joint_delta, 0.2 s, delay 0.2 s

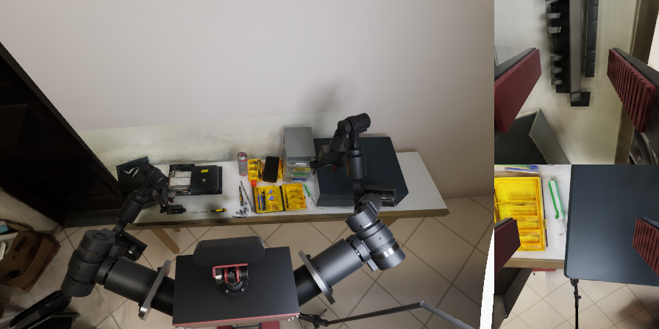R joints -69 60 126 -112 44 141 16, 457 -432 211, 5 0 -100, 0 -100 0, 86. L joints 55 88 -80 -95 -24 119 48, 416 342 53, -1 1 -100, -100 4 1, 54. Camera -190 -44 1353, 54 -2 -84, -8 -100 -3

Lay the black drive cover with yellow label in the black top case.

L452489492456510482499502
